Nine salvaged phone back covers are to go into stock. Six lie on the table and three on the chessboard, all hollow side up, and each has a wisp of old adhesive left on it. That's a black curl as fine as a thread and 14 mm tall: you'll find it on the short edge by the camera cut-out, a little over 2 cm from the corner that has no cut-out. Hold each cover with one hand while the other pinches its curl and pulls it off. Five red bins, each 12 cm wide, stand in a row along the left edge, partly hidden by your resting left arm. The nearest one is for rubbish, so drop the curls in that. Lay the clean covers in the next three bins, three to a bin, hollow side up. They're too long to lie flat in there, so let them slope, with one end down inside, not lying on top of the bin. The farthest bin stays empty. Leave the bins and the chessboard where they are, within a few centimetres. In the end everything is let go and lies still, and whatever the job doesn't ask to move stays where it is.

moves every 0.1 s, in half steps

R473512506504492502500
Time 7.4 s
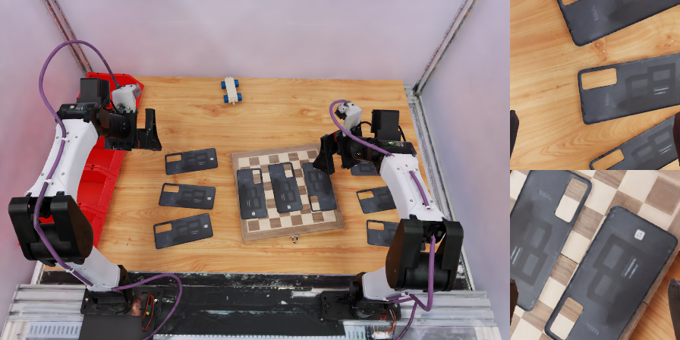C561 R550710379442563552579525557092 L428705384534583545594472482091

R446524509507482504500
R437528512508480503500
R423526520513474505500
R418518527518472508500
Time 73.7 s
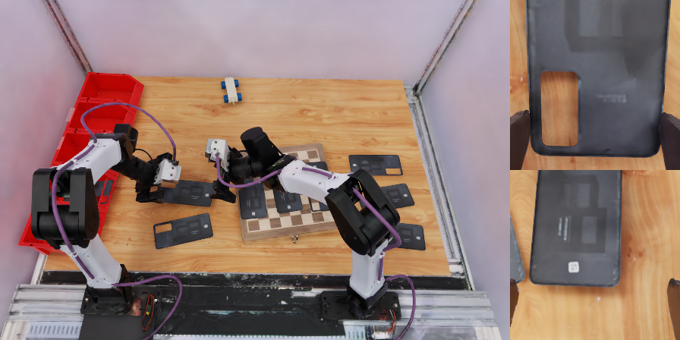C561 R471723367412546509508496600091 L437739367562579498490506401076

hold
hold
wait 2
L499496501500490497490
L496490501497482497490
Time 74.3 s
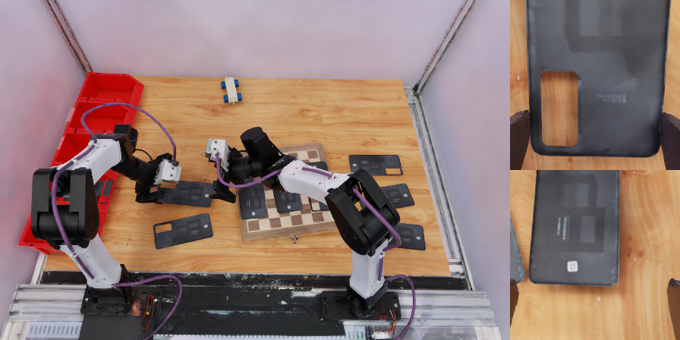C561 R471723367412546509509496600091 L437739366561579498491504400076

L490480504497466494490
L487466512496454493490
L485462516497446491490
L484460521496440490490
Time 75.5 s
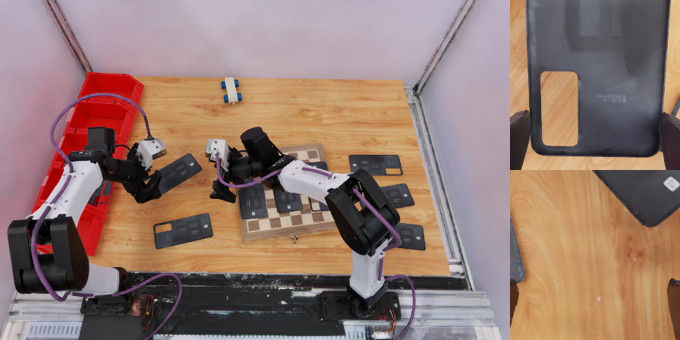C561 R471723367411545509508496600091 L432725364556576534561491421076

R465516454501484507500 L477476525497452494490
R454518433500478508500 L475480523499454496490
R447516423498476510500 L475480523500456494490
R446510422500474511500 L475478523502456496490
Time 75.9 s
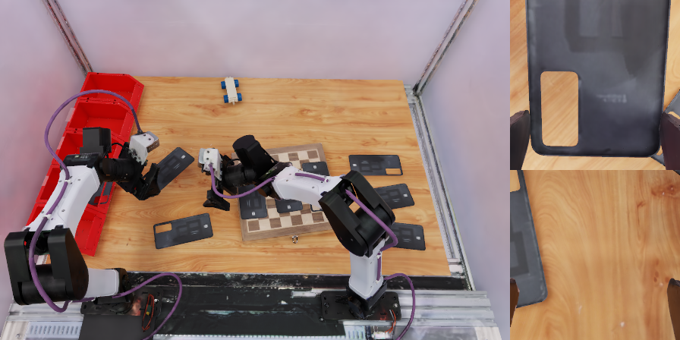C561 R465725360410543503501495600092 L430722364549577541576486436076

R441510413498472513500 L474474525502454496490
R441512410498470513500 L472472526503454497490
R448514418498472513500 L472476526503456497490
R452532422498472513500 L471474524503454497490
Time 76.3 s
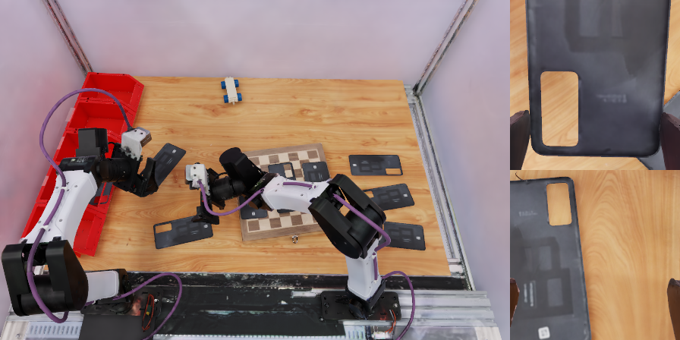C561 R456726350408539492489494599092 L428719364542577548586483452076

R457550428495470513500 L468472524502452496490
R464556438497474511500 L469474526503456497490
R473562448493480504500 L465474524502450496490
R480560458493484498500 L462470524502446496490
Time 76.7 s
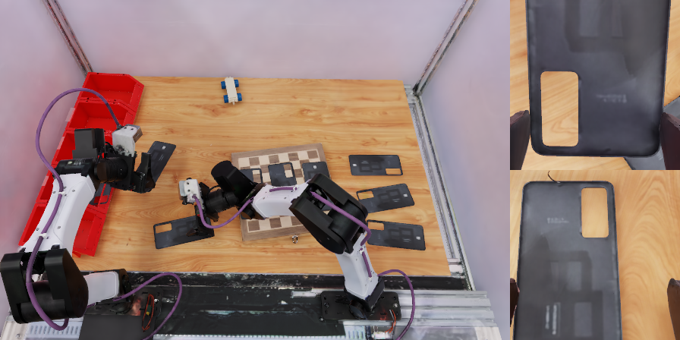C561 R451736343409538483480496598092 L425717364534578552593480470076

R485544470493490498500 L458466523502440496490
R488532476494494497500 L455462523502436496490
R488510481497494500500 L454462521502434496490
R486492485498494504500 L453460522502434496490
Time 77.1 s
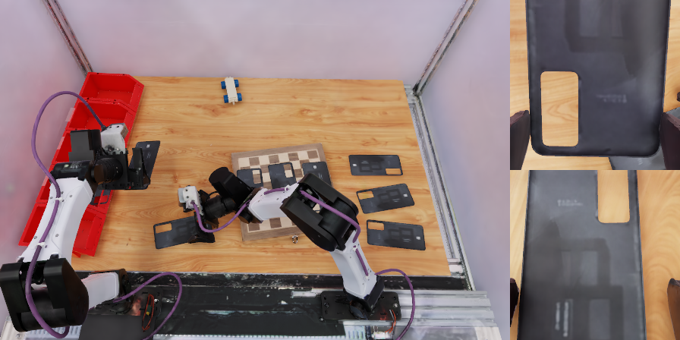C561 R452743341411541481479500598092 L421716363521580556597477497076

R486490488500494506500 L448458524502432496490
R488490490500496506500 L447456525503432497490
R488490490500496506500 L445458524503432497490
R488490490500496506500 L443462521503432497490
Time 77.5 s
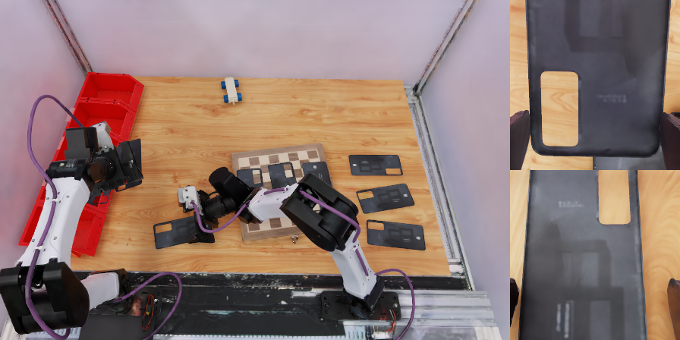C561 R451742341411541481479501598092 L417713363506583556593476526076

R488490490501496504500 L441464519503432497490
R490492493 L441464519503432497490
R493494496 L443468518503434497490
R496494498 L443470518501434499490
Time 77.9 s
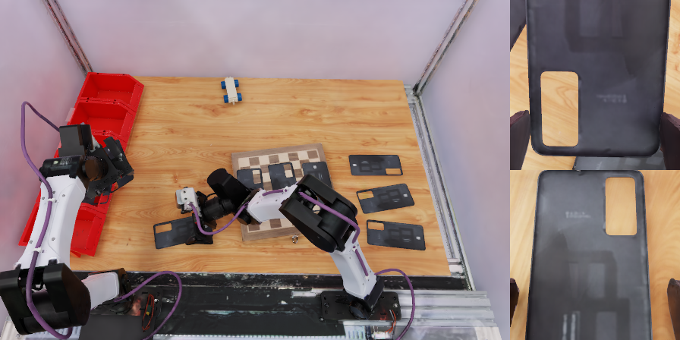C561 R450742339411540479478500597092 L411711362493584553581474552076

L441478516500434500490
L441482516499434499490
L440488515499432499490
L440488515499432499490
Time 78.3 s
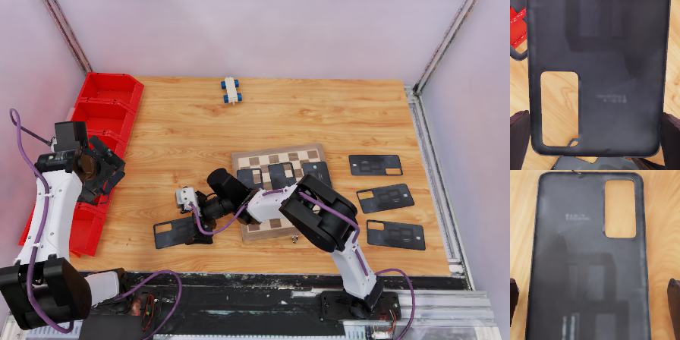C561 R450741339410539479477500597092 L406710362481587546563475574076

L442490514497432500490
L442492514497432500490
L443496512497436500490
L447498511499440501490
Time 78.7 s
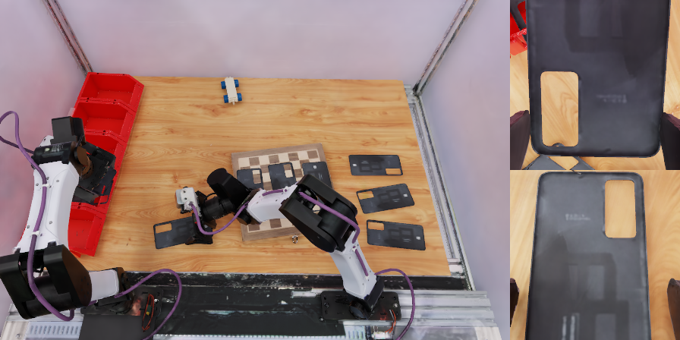C561 R450741339410539479477500597092 L401711361473590535539477589076

L452496510500448503490
L457496513501454504490
L457494513501458504490
L458496514500464506490
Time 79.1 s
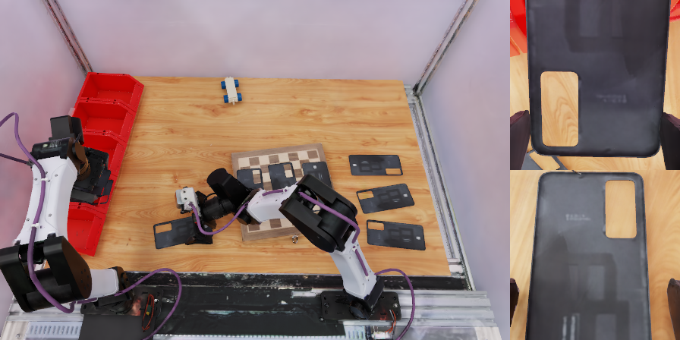C561 R450741339410539479477500597092 L398713360469591527521479596076

L461496514500468506490
L463496516501470507490
L467492514501476507490
L468490516503482509490
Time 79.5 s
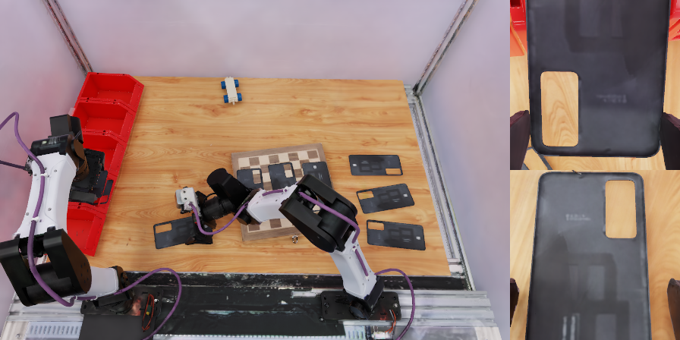C561 R450741339410539479477500597092 L396714360467592522510481598076

L471488516503488509490
L473490517504492510490
L473490517504492510490
L473490517504494510490
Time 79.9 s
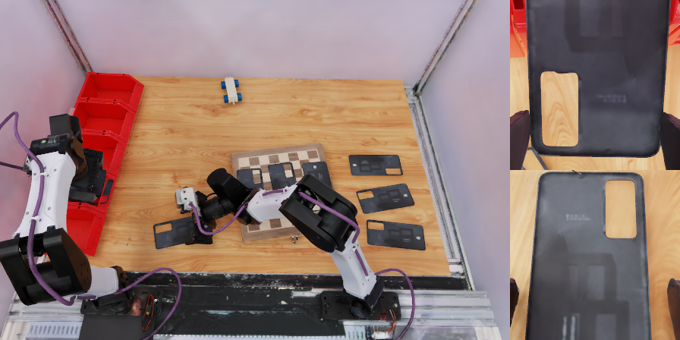C561 R450741339410539479477500597092 L395713360466592521508481598076

L477490516504494507490
L484492515503496506490
L491496511
L497498508
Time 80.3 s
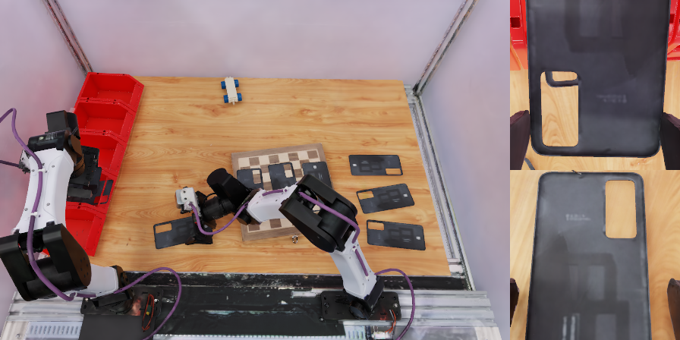C561 R450741339410539479477500597092 L393712362463591520506481598076

L501500504
hold
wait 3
L501516501494502497490
L501532507489502497490
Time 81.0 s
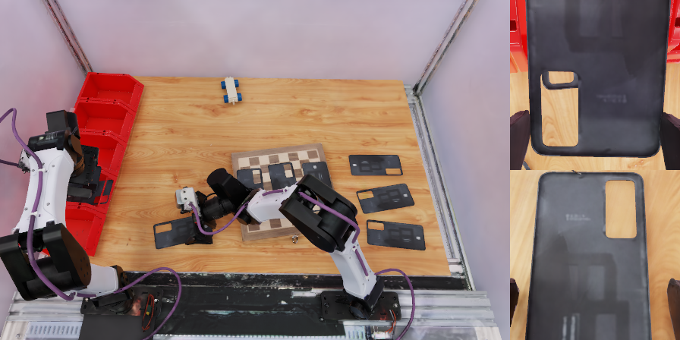C561 R450741339410539479477500597092 L392713362462590520506481598076

L503552509480502494490
L503560509479502492490
L503554506480502494490
L503532506490502495490
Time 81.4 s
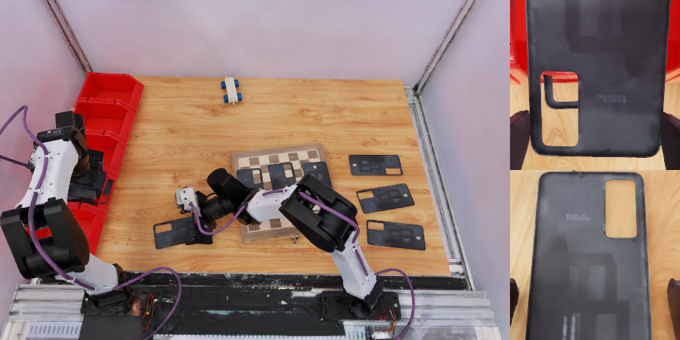C561 R450741339410539479477500597092 L392722363465593510506492599076

L504524504492502497490
L504520504493502496490
L506524503490502495490
L506524503490502495490
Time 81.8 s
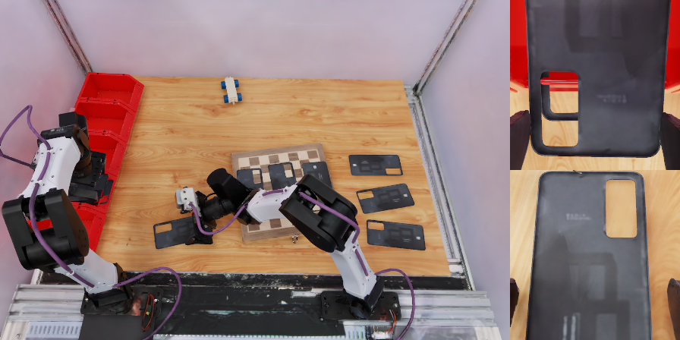C561 R450741339410539479477500597092 L392726364466594506505496600076

L504518502492502497490
L506516503493502496490
L506516503493502496490
L506516503493502496490
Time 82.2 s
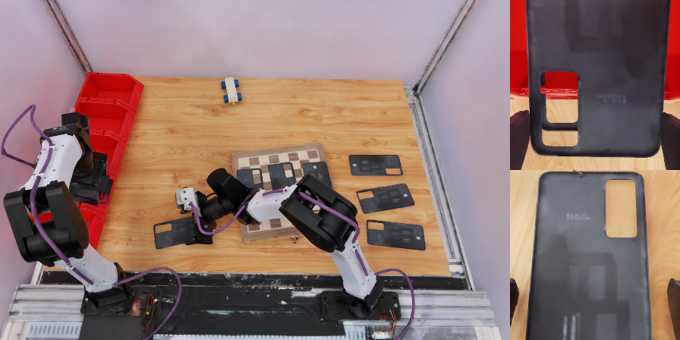C561 R450741339410539479477500597092 L392728365467594503505499600076

L506512500494502497514
L507504499497502497510
L506500497497502497508
L506498497
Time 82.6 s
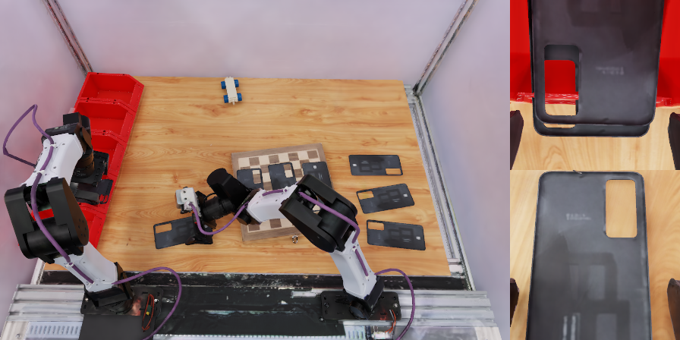C561 R450741339410539479477500597092 L392730365467594502505500600086

L507498496
L507500496
L507502493
L507504493
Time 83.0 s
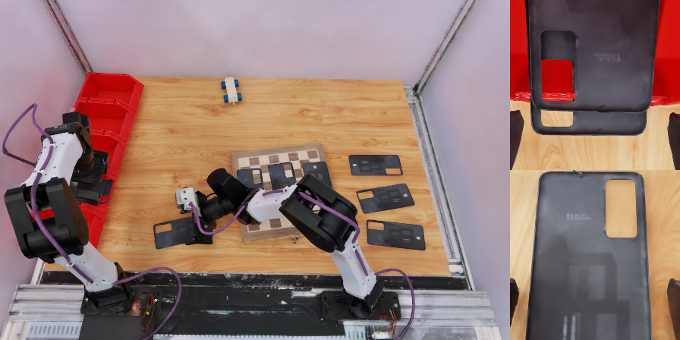C561 R450741339410539479477500597092 L392729365467594502505500600085

L507502493
L507502496
L506500497
hold
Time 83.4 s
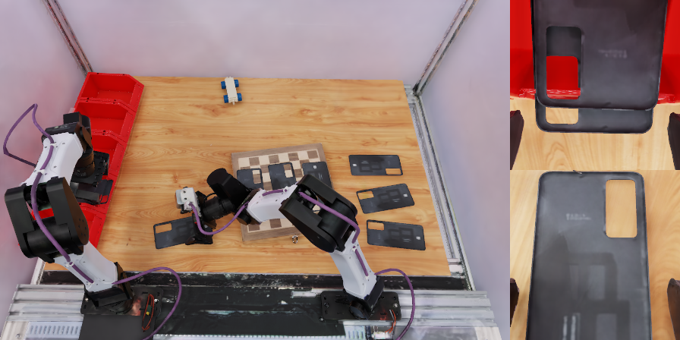C561 R450741339410539479477500597092 L392729364468595501506501600085

hold
hold
hold
R500506500 L516486499501502501500
R500512497500498500500 L531472495501504501500
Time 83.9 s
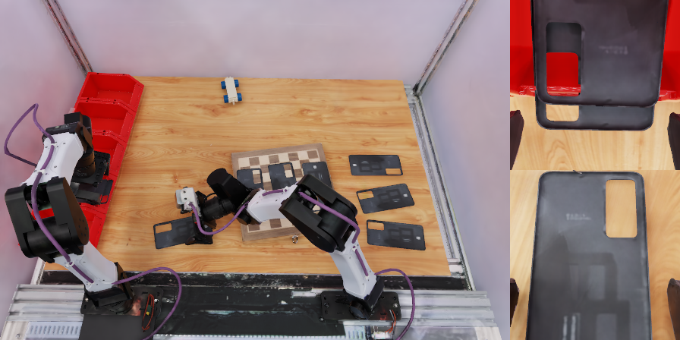C561 R450741339410539479477500597092 L394729364469595500507502600085

R499516496 L553464481506518503500
R499520496500498497500 L565460467511528506500
R499522496 L562468453515538508500
R500524497 L554484441514542509500
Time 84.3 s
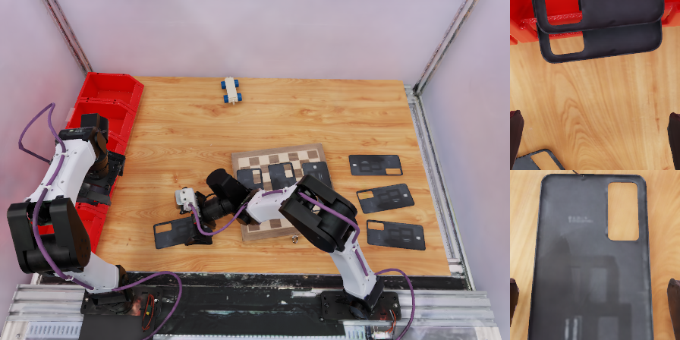C561 R449741339410539479477500597092 L405724360469594510522497597085

R506532497496500493500 L541504445512546510460
R510540496495500491500 L534514454512548510460
R516552493493502487500 L532518461515550510460
R520562492491502484500 L531516466517550512475
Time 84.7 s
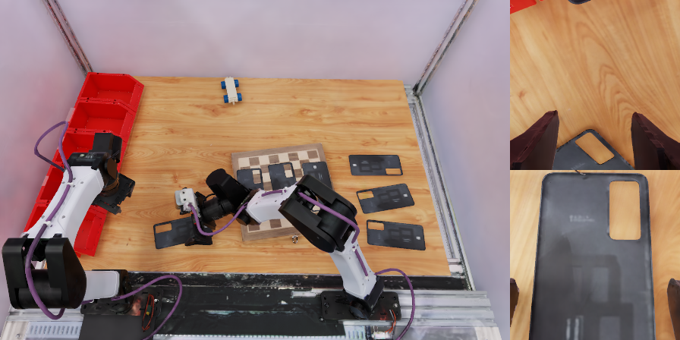C561 R450742339411540478477501597092 L412726351470593521545494589038

R526572490489504480500 L532516467518550511480
R532578487487504477500 L532516467518552511491
R536580486487506474500 L532518467518550511500
R544592483485506470500 L534520469518550511500
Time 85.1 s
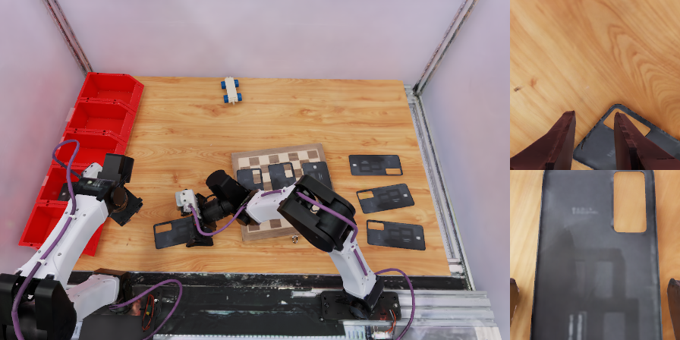C561 R450743338411541478477502597092 L419728343475591535566490574023

R543592482485506470500 L532522470518550511500
R543592482484506471500 L531526471518550511500
R543590482483506470500 L529530473519548512500
R543590482483506470500 L529530476519546512500
